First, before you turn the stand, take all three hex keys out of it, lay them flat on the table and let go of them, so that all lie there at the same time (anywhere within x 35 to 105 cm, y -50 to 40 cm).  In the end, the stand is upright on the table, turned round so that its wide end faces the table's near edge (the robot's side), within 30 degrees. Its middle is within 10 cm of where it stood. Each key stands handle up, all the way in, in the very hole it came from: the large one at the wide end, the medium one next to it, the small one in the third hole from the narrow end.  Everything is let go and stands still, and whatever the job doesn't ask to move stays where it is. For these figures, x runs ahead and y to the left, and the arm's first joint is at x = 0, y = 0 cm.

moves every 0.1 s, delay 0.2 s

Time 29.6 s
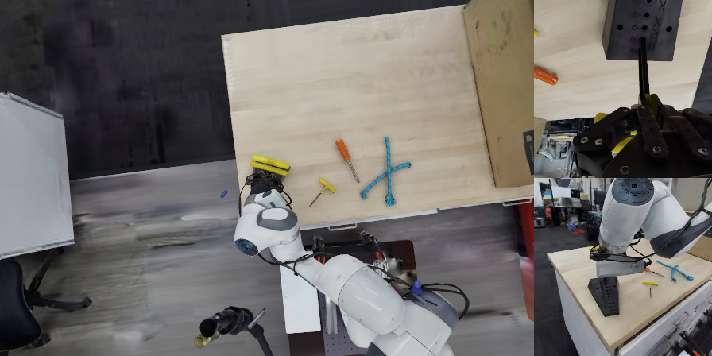C586 R502779276517572567403500524011e579674177

hold
hold
hold
hold
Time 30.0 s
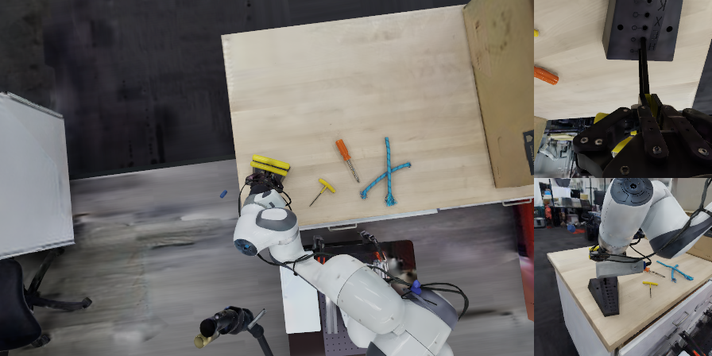C586 R502779276517572567403501524011e578675177

R501498500
R501496500
R501493500
R501490500
R501484499
R501480499
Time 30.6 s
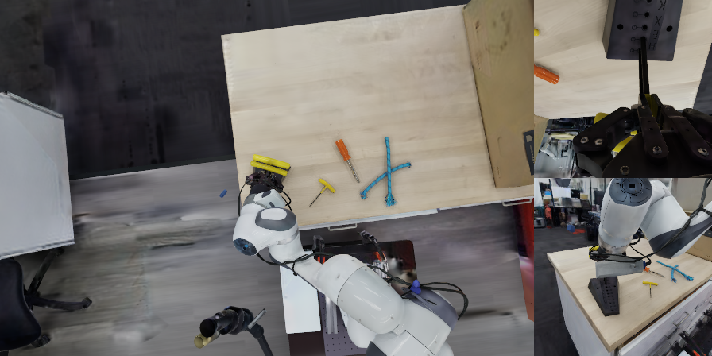C586 R502779276518572567403502524012e578675177

R501475498
R501473498
R501468497
R502464497
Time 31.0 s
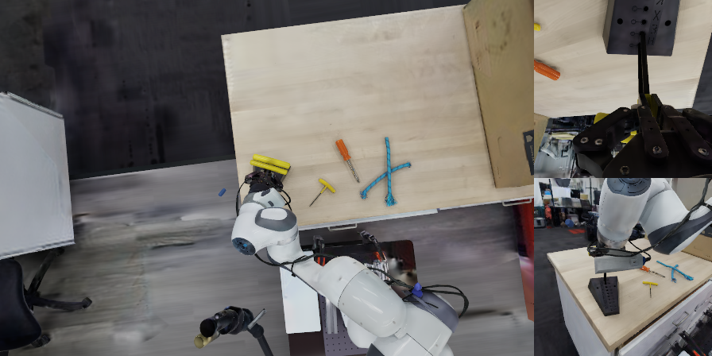C586 R502775277518572567403502525012e579674175

R502472496
R502481496
R503491496
R503497496
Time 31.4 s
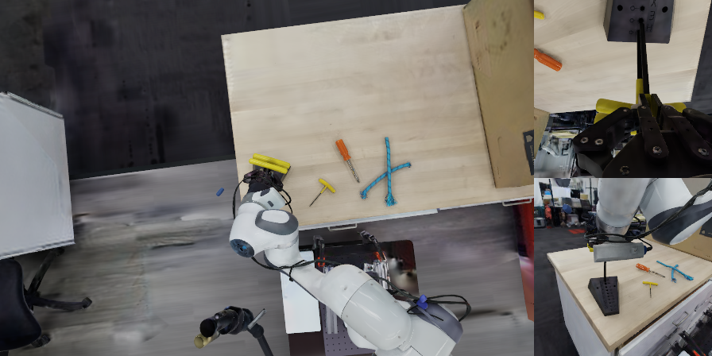C586 R501767277518572567403502525011e579673171

R503498496
R503498496
R502498497
R502498498
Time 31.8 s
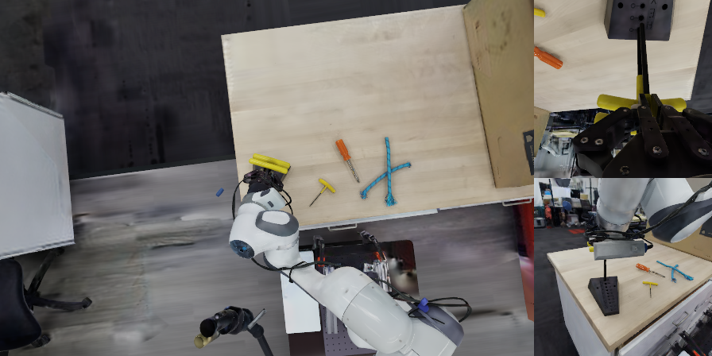C586 R502766277518572567403502525011e580673170

R502499498
R502500498
R501501498
hold
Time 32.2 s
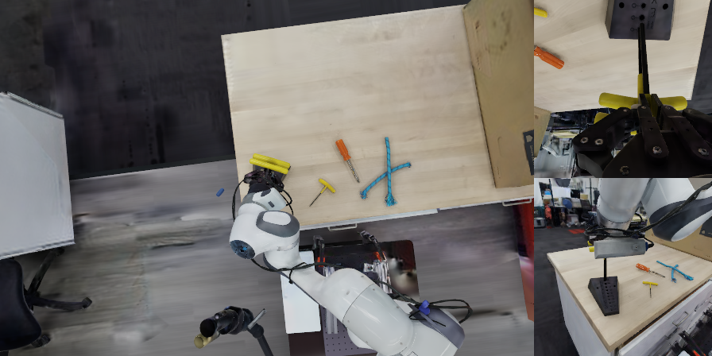C586 R502765277519572567403502525011e580672169

hold
hold
hold
hold
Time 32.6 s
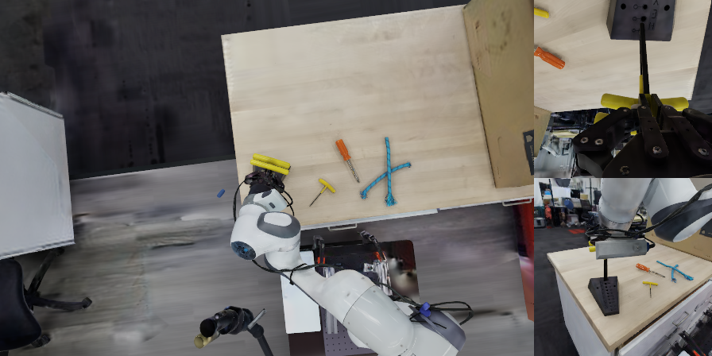C586 R503766276518572567403502525011e580672168

hold
R507496491495503502490
R515492482489507504490
R524486475485510506490
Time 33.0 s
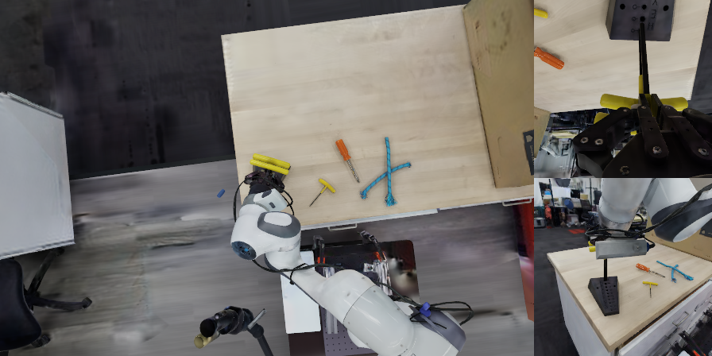C586 R502766276518572566403501525011e580672168

R532482471483512506490
R528485478488509503490
R533487479487510503490
R538492477485511505490
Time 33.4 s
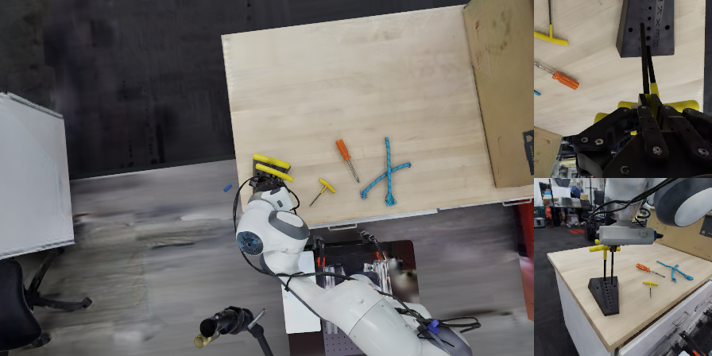C586 R507763269518584552406499534011e582671161

R531495482487509503490
R536496486486509505490
R540499486484511506490
R532501489487508505490
